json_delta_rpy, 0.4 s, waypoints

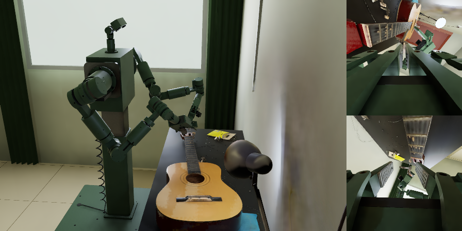R 431 -39 177, 27 80 -53, -94 10 -33, 55. L 417 38 181, -16 -95 -25, 30 -29 91, 6. Camera 522 -1773 891, -10 93 -34, 99 11 0

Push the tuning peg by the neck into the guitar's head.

{"right": {"position": {"x": 1.2, "y": -26.5, "z": -46.4}, "rotation": {"roll": -11.4, "pitch": 15.8, "yaw": 7.1}, "grip": 0.91}, "left": {"position": {"x": -68.9, "y": 57.3, "z": -39.1}, "rotation": {"roll": 9.7, "pitch": 8.5, "yaw": 7.2}, "grip": 0.00}}
